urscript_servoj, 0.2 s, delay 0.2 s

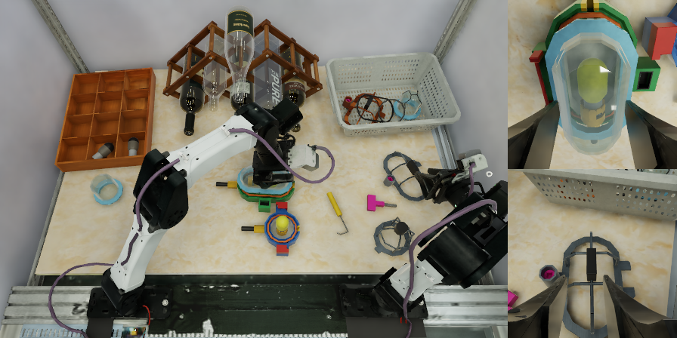R joints -52 89 28 31 -72 -24, 305 -445 97, 92 36 -17, 35 -93 -8, 34. L joints -47 131 119 -69 10 46, 314 -36 79, -2 -25 -97, -100 7 0, 63. Camera -153 -37 957, 48 4 -87, 0 -100 -4
servoj([-0.9001, 1.5528, 0.4887, 0.5459, -1.2488, -0.4218]) # right
rq_move(156) # right
servoj([-0.8232, 2.2826, 2.0855, -1.2013, 0.1771, 0.8024]) # left
rq_move(73) # left

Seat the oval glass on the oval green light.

rq_move(160) # right
servoj([-0.8234, 2.2865, 2.0263, -1.1366, 0.1814, 0.7916]) # left
rq_move(191) # left
